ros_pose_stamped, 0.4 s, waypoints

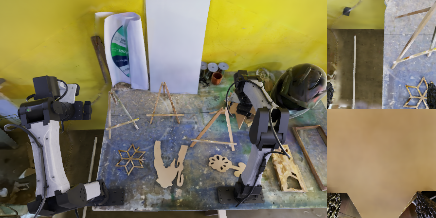R 388 -419 100, -4 -53 -85, 81 -51 28, 78. L 276 358 312, 50 1 -87, 0 -100 -1, 94. Camera -101 25 955, 51 0 -86, -2 -100 -1
right_pose: {position: {x: 0.3880, y: -0.4188, z: 0.1000}, orientation: {x: 0.858, y: 0.434, z: -0.142, w: 0.235}}
right_gripper: {position: 0.0782}
left_pose: {position: {x: 0.2759, y: 0.3578, z: 0.3117}, orientation: {x: -0.966, y: -0.001, z: -0.258, w: 0.004}}
left_gripper: {position: 0.0940}

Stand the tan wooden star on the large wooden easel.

right_pose: {position: {x: 0.3886, y: -0.4197, z: 0.1040}, orientation: {x: 0.861, y: 0.429, z: -0.133, w: 0.239}}
right_gripper: {position: 0.0787}
left_pose: {position: {x: 0.2758, y: 0.3577, z: 0.3118}, orientation: {x: -0.966, y: 0.000, z: -0.258, w: 0.004}}
